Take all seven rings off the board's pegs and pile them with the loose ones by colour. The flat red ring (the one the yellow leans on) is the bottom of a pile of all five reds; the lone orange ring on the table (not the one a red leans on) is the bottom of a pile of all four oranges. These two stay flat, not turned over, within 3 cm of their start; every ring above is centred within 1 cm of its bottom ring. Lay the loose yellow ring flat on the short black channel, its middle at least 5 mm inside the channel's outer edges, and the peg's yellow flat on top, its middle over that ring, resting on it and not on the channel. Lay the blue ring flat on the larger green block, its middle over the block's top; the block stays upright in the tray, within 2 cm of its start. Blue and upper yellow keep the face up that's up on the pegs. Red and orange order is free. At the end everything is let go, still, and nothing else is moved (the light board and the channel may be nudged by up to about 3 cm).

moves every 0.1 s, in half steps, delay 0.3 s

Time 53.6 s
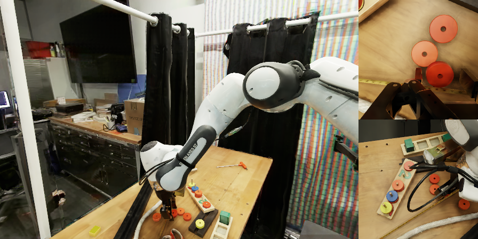C515 R487650406523596512483516403052e558514361

R504498498
R504498498
R504498498
R504498498
R504498498
R504498498
R504498498
R504498498
R504498498
R504498498
R502498498
R502498498
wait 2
R502498498500500500460
R502496498500500500460
R502496500500500500460
R500498500500502500460
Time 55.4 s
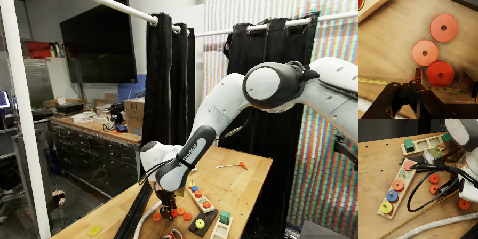C515 R487650406523596512483516403049e558514361

R500498500500502500464
R500500500500502500464
R500500500500500500464
hold
hold
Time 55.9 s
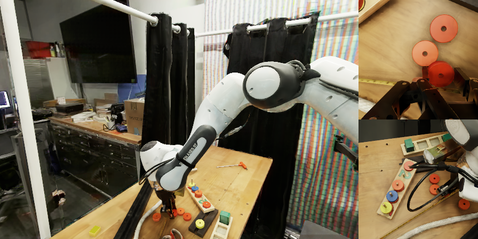C515 R487650406524596512483517403035e558513361

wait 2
R504480502
R510462505
R528436500493504511490
R546418496486508523490
R555430484482508529490
R560448479484506527490
R552470472486504523490
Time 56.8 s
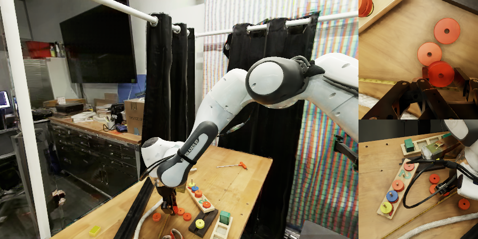C515 R489644408520597511480515403035e562509361

R537484465488502519490
R523490466489500517490
R508490473491498513490
R504490480493498511490
R503490484493498509490
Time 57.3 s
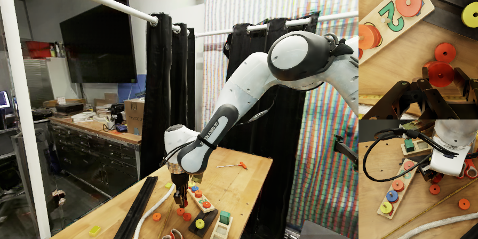C515 R499638407508600505474507404035e574498362

R503492486493498509490
R505492488495498510490
R503492490495498510490
R497490492495498508490
R491490493496498506490
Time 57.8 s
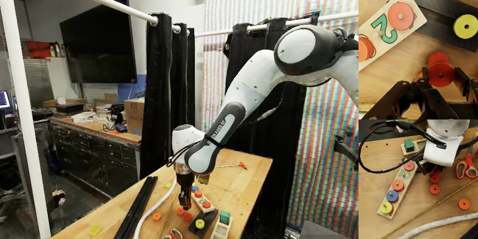C515 R503638404504600502473503404035e578496362

R486490495498498506490
R484490497498498506490
R484490497498498506490
R488492499
R494496500
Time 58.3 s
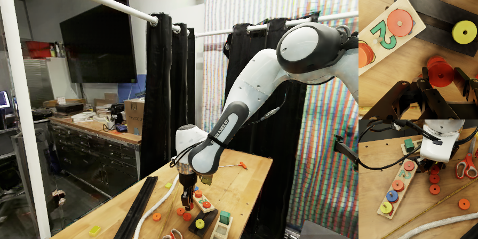C515 R504638403503600501473502404035e579495361

R498498502
hold
hold
hold
hold
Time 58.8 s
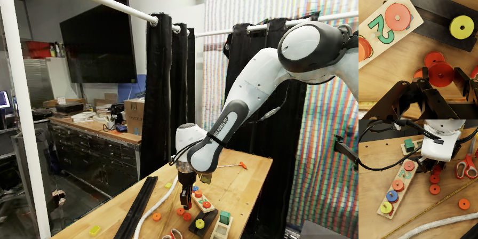C515 R503636403500600500474500403035e579494361

hold
R498518500
R498532500
R498532500
R498542504
R498544506
R497546508
R495542510
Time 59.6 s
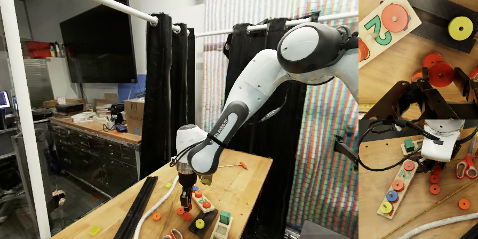C515 R503638402500600499474499404035e579495362

R493538511
R493536513
R491534515
R491534517
R491532517
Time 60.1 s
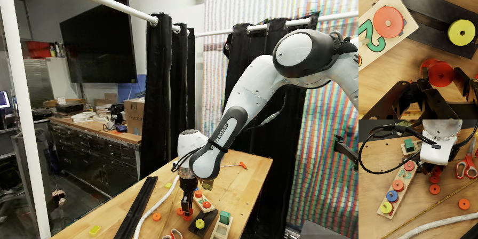C515 R503643401499600498473498404035e578498364

R491528517
R491524517
R491520517
R491518517504500496490
R493516513
